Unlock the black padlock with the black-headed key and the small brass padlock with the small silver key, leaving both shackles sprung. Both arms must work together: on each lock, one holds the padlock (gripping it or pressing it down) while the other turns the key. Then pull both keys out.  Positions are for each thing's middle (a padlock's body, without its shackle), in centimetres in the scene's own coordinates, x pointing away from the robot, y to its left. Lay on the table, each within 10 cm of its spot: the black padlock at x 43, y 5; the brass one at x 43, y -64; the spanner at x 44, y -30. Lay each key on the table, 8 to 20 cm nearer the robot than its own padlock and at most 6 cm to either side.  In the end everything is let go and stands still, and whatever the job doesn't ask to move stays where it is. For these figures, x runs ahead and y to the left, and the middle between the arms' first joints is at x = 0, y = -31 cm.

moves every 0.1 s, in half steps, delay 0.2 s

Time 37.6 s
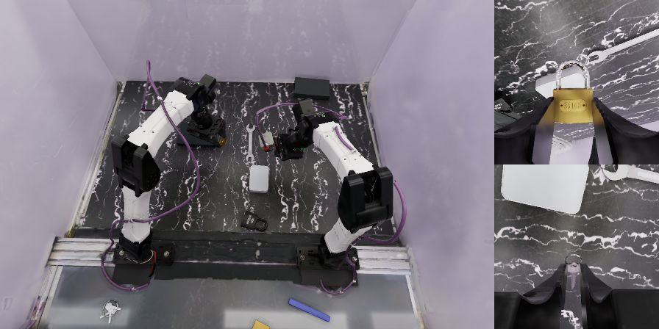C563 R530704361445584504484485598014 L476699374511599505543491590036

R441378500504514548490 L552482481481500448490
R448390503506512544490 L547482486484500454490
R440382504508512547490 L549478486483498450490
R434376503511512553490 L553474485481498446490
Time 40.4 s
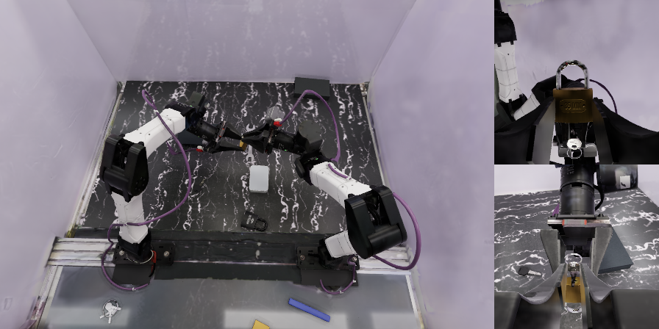C563 R497672363404496528529495596014 L498689363585548477529493595036

R500474500504502503490 L500500498
R500478500
R500480500
R500486500
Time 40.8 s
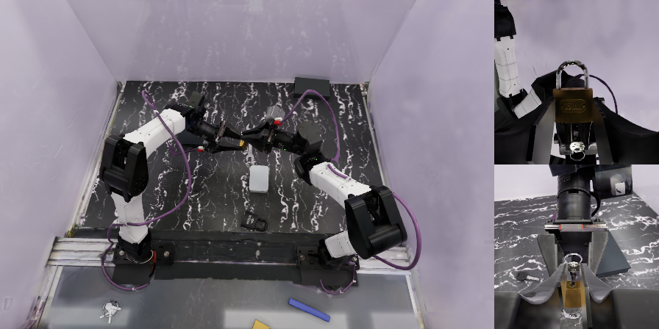C563 R497670363405494530530494595014 L498688363586545476530494595036

R500496500
R500502500
R500506500
R500506500
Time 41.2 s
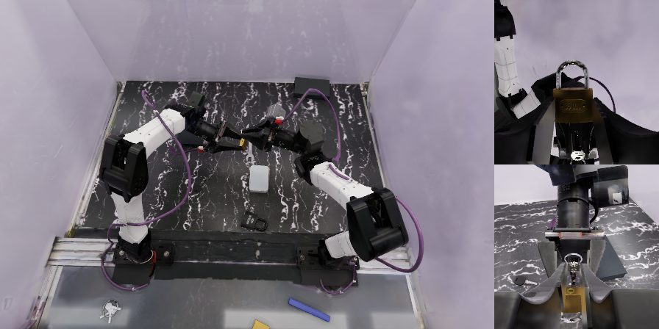C563 R497667363405492530531492595014 L498688363586545476530494595036

R500506500
R500506500
R500506500
R500504500
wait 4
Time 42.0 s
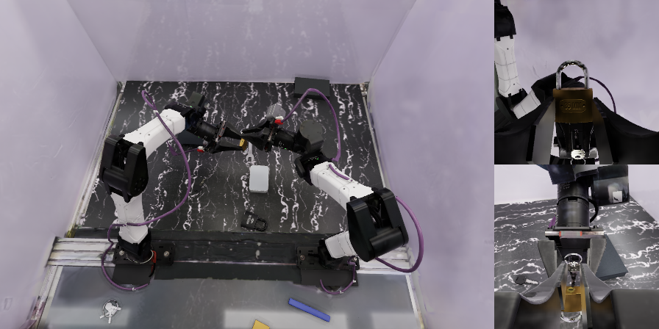C563 R497668363405493530531493595014 L498688363586545476530494595036

hold
R498506498502500498490
R496514499501500494490
R494520499501500494490
R492522499501500494490
R492520501
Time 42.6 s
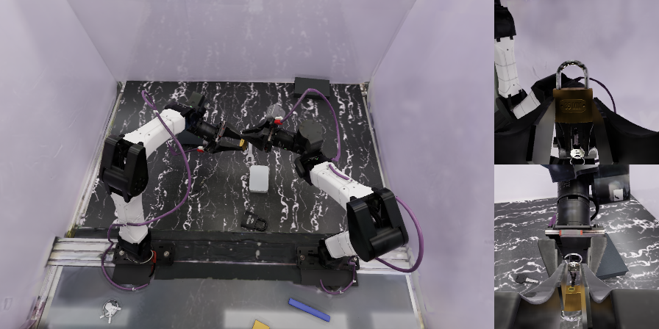C563 R497668363405494530530493595014 L498688363586546477529494595036

R495522505
R497526506
R497530508
R499534506
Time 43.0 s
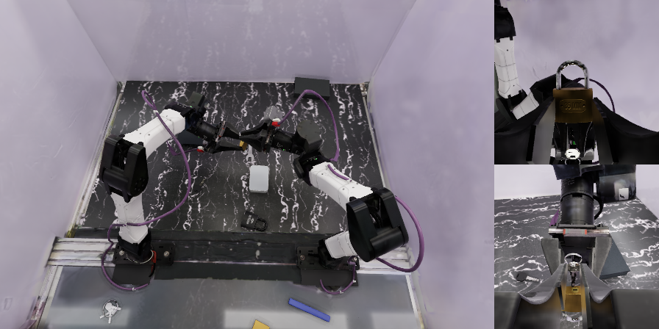C563 R496669362404495529529492595014 L498688363586546477529494595036

R501534506
R502530504
R502528502
R502528502
